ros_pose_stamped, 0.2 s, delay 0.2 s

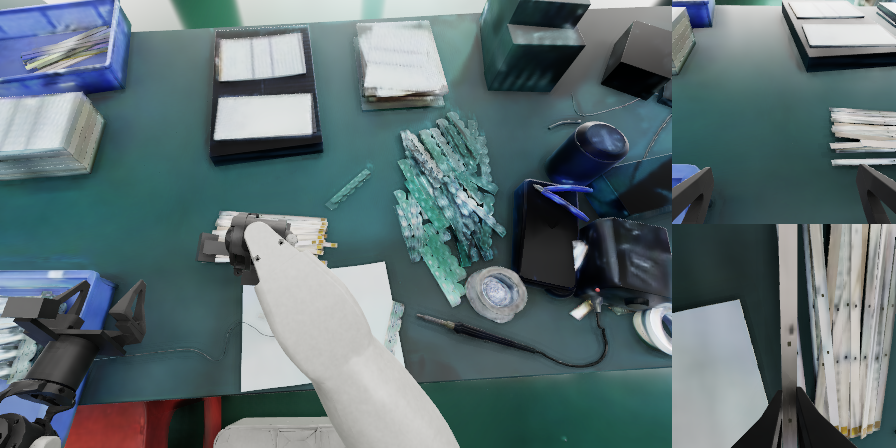R 521 9 69, 23 16 -96, 97 -8 22, 8. L 451 234 134, 94 -3 -35, -3 -100 3, 89. Camera 333 -113 624, 42 0 -91, 0 -100 0
right_pose: {position: {x: 0.5208, y: 0.0091, z: 0.0695}, orientation: {x: 0.721, y: 0.678, z: 0.140, w: 0.018}}
right_gripper: {position: 0.0084}
left_pose: {position: {x: 0.4507, y: 0.2341, z: 0.1338}, orientation: {x: 0.821, y: -0.001, z: 0.570, w: 0.020}}
left_gripper: {position: 0.0892}

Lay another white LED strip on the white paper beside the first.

right_pose: {position: {x: 0.4737, y: -0.0221, z: 0.0762}, orientation: {x: 0.750, y: 0.647, z: 0.135, w: 0.025}}
right_gripper: {position: 0.0040}
left_pose: {position: {x: 0.4507, y: 0.2361, z: 0.1321}, orientation: {x: 0.821, y: -0.001, z: 0.570, w: 0.020}}
